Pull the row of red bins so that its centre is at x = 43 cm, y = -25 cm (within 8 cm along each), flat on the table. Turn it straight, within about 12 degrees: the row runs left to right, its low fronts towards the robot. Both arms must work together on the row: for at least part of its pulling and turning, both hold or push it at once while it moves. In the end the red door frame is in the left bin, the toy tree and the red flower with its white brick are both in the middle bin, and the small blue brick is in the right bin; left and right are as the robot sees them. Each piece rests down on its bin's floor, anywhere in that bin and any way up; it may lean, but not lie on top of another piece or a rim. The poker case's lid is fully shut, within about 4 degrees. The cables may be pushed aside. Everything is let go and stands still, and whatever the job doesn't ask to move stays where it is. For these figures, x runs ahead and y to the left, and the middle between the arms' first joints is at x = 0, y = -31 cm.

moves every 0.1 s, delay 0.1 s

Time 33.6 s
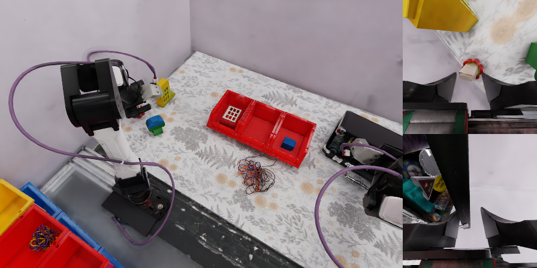C555 R652650331564519575512402515051 L431674404521589541532533411070

R487540487487501513500
R484535483488501511500
R481527480491500508500
R476517475494500506500
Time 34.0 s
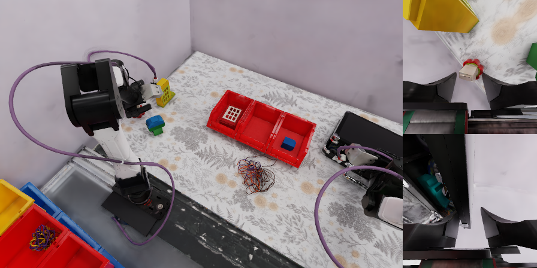C555 R650659328562532572521405524051 L431674405521589542532534411070

R474507472497500504500
R472489471
R473477470
R475478472
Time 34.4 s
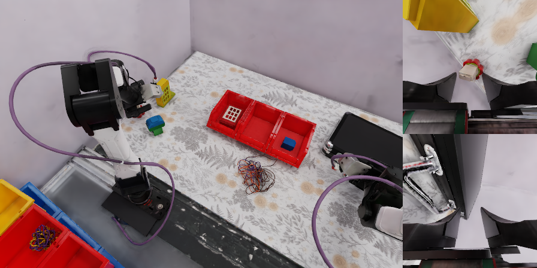C555 R644660322560537571524407528051 L431674405521589541532534411070

R478489472498502502500
R482505475494503504500
R485515476492502505500
R487517479492502505500
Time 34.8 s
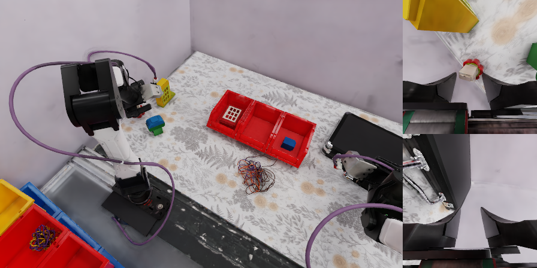C555 R639650318561531573521405523051 L431674405521589541532534411070

R489516480493502504500
R490516483494502504500
R491516486495502504500
R492517487495502504500
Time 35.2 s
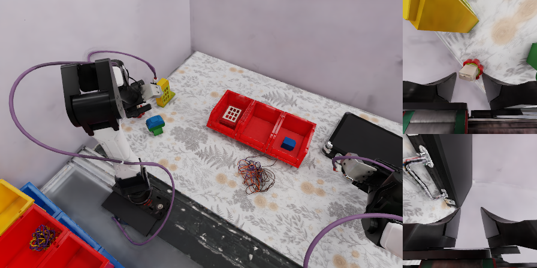C555 R638650316561533572522406525051 L431674405521589541532534411070

R493516488495501503500
R493515488496501503500
R493515488496501503500
R494513490496501503500
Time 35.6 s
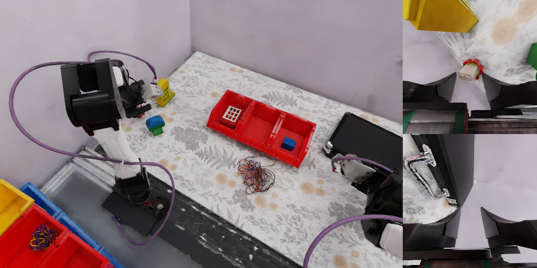C555 R637652315561535571523406526051 L431674405521589541532534411070

R496507494
R499502497
hold
hold
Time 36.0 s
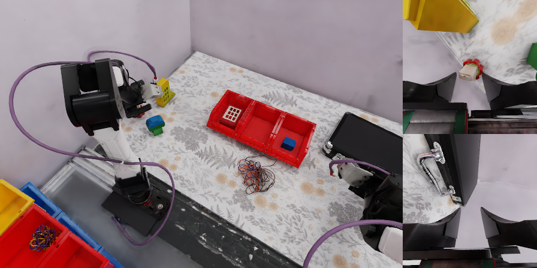C555 R636654313560538570525407528051 L431674405521589541532534411070

hold
hold
hold
L500500500500500500460
L500500500500500500460
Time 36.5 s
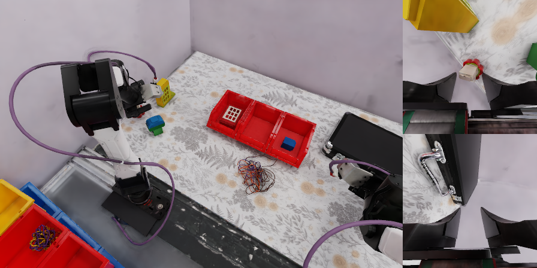C555 R636654313560538570526408528051 L431674405521589541532534411064

L500500500500500500460
L500500500500500500460
L500500500500500500460
L500500500500500500460
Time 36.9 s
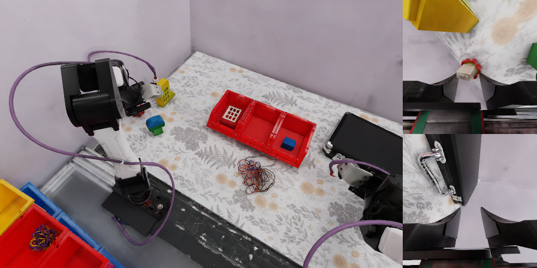C555 R636654313560538570526408528051 L431674405521589542532534411056

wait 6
L500487500
L500474500
L500452500499498499490
L500433499500497498460
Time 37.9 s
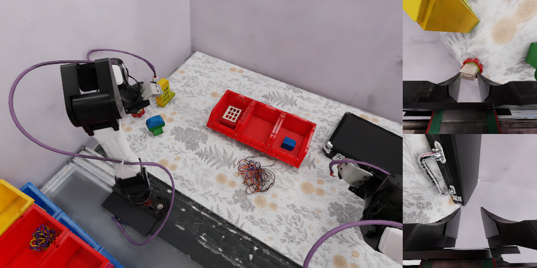C555 R636654313560538570526408528051 L431672405521589540532533411040

L505420496500494497464
L510415493499491496464
L532429486497488493464
L551446481494486492490
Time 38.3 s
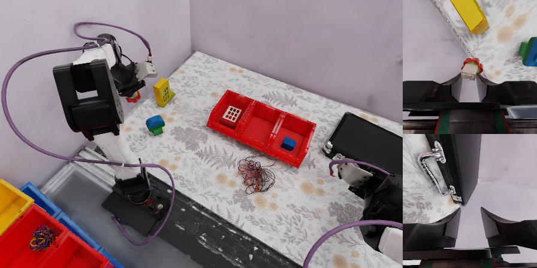C555 R636654313560538570526408528051 L431650408521588544535535413037

L567465476492485492490
L570473476493484492490
L567476480496482493490
L564477483498480494490
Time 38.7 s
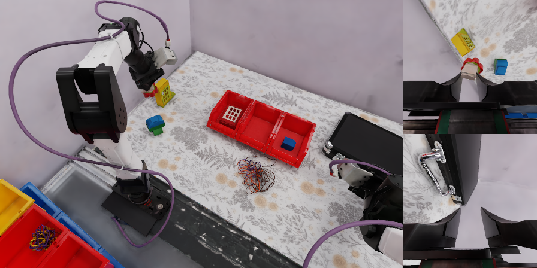C555 R636654313560538570526408528051 L452642403525589537543525413037

L564477487500480495490
L565477490501480494490
L565478491501480494490
L565480492501479494490
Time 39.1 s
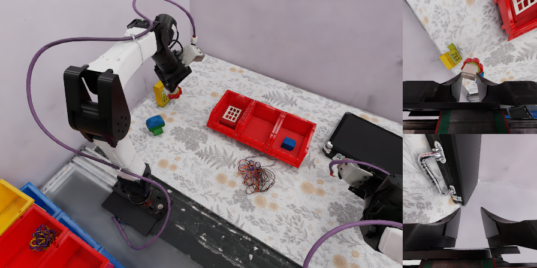C555 R636654313560538570526408528051 L475638397525590536552519417036

L565485494499479494490
L566489494498479494490
L565489494498479494490
L566488494499480494490
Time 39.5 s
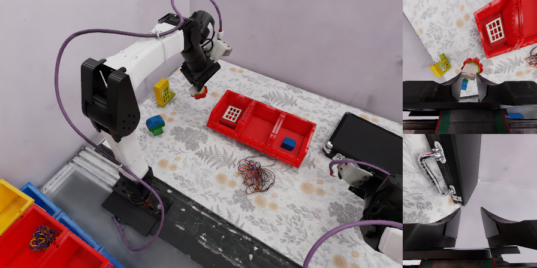C555 R636654313560538570526408528051 L498635394526589537562514422036

L566486494500480494490
L566486494500481495490
L566488493499481495490
L565489493499481495490
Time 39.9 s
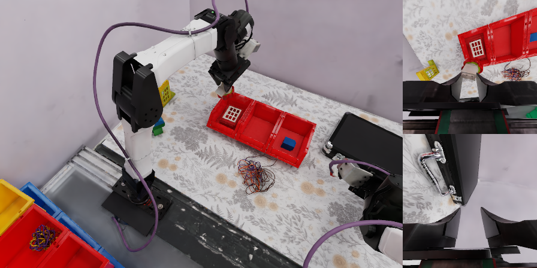C555 R636654313560538570525408528051 L521632391526589537570509430036

L563497492498480495490
L562504491498479495490
L555521491498481496490
L549534491498483497490
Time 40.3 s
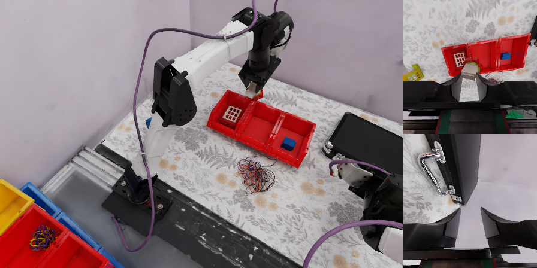C555 R636654313561538570525408528051 L544632388527588538579502439036

L534550494499486499490
L527554500502489498490
L519554506505492496490
L516548510507494494490
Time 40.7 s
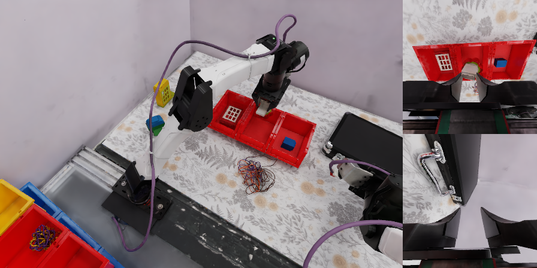C555 R636654313561538570525408528051 L553653382518593533584502446036

L517530514510495490490
L519513516512496488490
L519499516512497487490
L517492514511497489466
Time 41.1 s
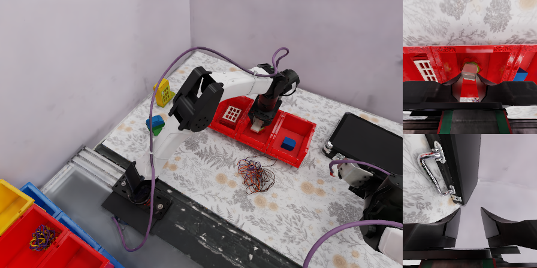C555 R636654313561538570525408528051 L553672382516593532585503448033

L513493513509497491468
L511497511508497493468
L509498509507497494468
L508501509506497495490
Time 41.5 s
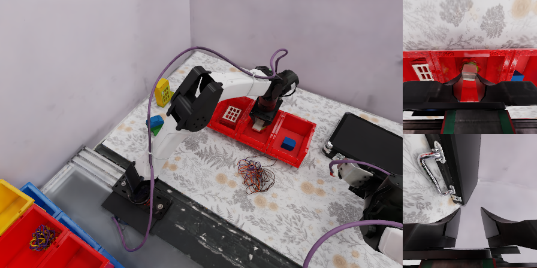C555 R636654313561538570525408528051 L555672383520591535585501448032

L508501508506497495490
L507501508505497496490
L506501507505497496490
L506501507505497497490
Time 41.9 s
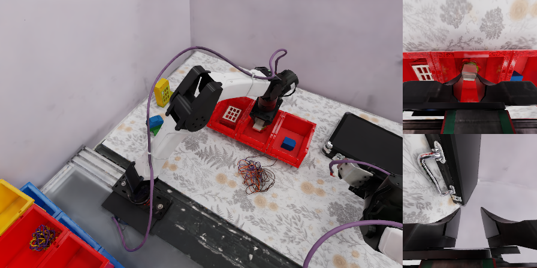C555 R636654313561538570525408528051 L555672384522591536585501448032

L505501506505497497490
L505501506505497497490
L505501506504497497490
L505501506504497497490
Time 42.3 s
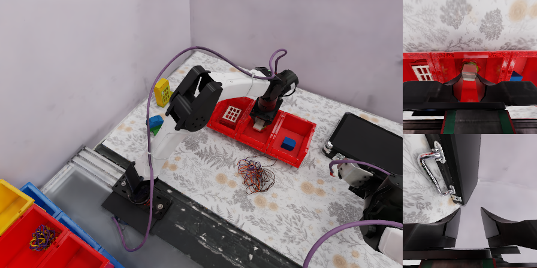C555 R636654313561538570525408528051 L556672384522590536585500448032

L502501503502499499514
L500501500500500500514
L499487499500500500513
L499473499
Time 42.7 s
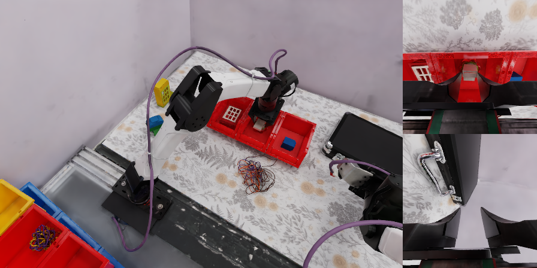C555 R636654313561538570525408528051 L556672384522590537585500448044

L496450499
L494429500
L500500500500500500500
L500500500500500500500
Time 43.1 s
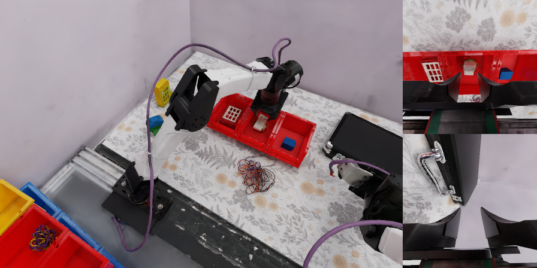C555 R636654313561538570525408528051 L557662385523590537585499448045

L498514497
L503493503
L506484505502500496500
L506485504502500496500
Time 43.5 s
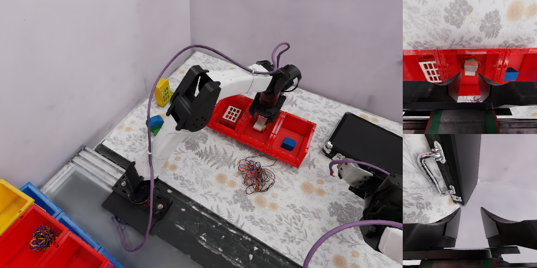C555 R636654313561538570525408528051 L555667383520591535585502448045

L505486503502500497500
L505487503502500497500
L504488503502500497500
L501491502
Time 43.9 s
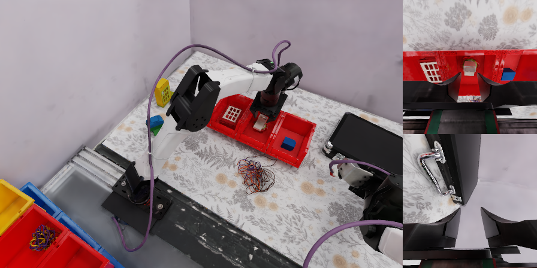C555 R636654313561538570525408528051 L556666384522591536585501448045

L500494500
L500494500
L499482500501500499517
L498469500501500499517
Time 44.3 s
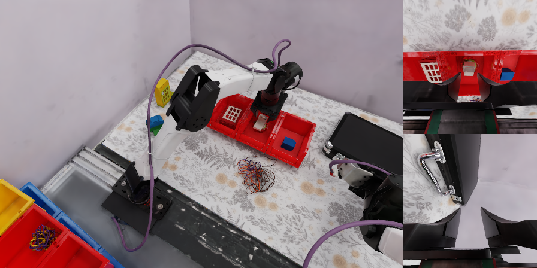C555 R636654313561538570525408528051 L556665384522591536585500448047

L484453499501501499513
L470444497
L446453492498506503500
L431461493498510503500
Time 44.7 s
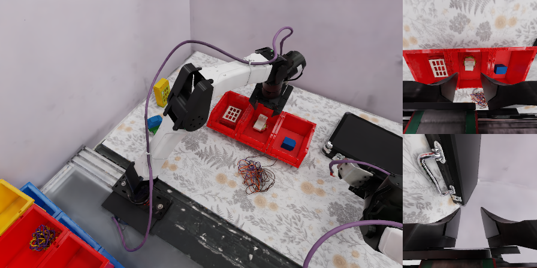C555 R636654313561538570525408528051 L555653384525589538585499447061

L419480493497513505500
L419494494497515505500
L426504494498516504500
L432508495499517503500
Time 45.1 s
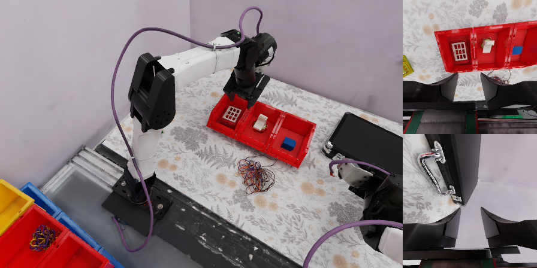C555 R636654313561538570525408528051 L529643382524591534581501441061

L433509495499517502500
L434507496500517501500
L433507496499517500500
L433508495499518501500
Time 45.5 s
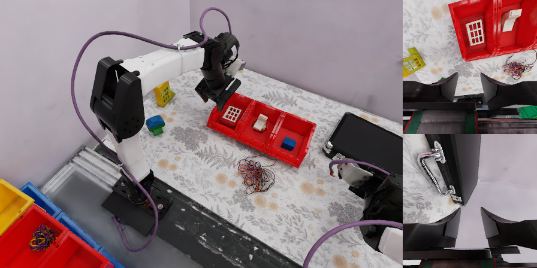C555 R636654313561538570525408528051 L506644381525592530574502432061

L433509494499519501500
L432512491498520502500
L431513488496520502500
L431514486495520503500
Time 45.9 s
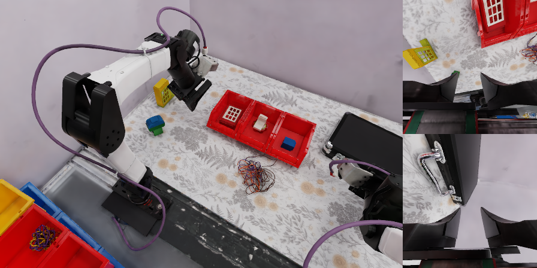C555 R636654313561538570525408528051 L484644382528592529566503425061

L437515485494520502500
L443517484494521502500
L456518484493520501500
L465518484494518500500
